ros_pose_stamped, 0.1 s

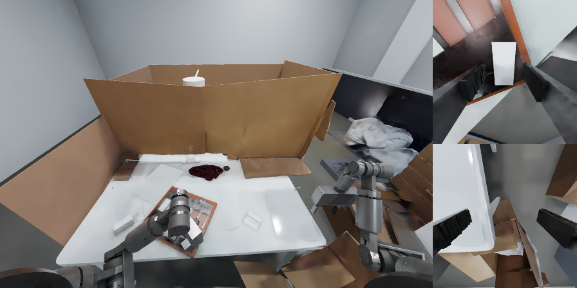R 472 -536 58, -1 2 -100, -1 -100 -2, 96. L 350 122 47, 0 0 -100, -75 -66 0, 51. Base. Camera 58 -2 767, 82 1 -58, 1 -100 0
right_pose: {position: {x: 0.4723, y: -0.5362, z: 0.0581}, orientation: {x: -1.000, y: 0.005, z: 0.007, w: 0.008}}
right_gripper: {position: 0.0957}
left_pose: {position: {x: 0.3500, y: 0.1216, z: 0.0473}, orientation: {x: 0.910, y: -0.415, z: 0.000, w: 0.002}}
left_gripper: {position: 0.0506}
base: {forward: 0.0000, left: 0.0000, turn_left: 0.000}

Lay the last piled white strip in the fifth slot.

right_pose: {position: {x: 0.4723, y: -0.5362, z: 0.0582}, orientation: {x: -1.000, y: 0.005, z: 0.007, w: 0.008}}
left_pose: {position: {x: 0.3499, y: 0.1204, z: 0.0442}, orientation: {x: 0.910, y: -0.414, z: 0.001, w: 0.003}}
left_gripper: {position: 0.0503}
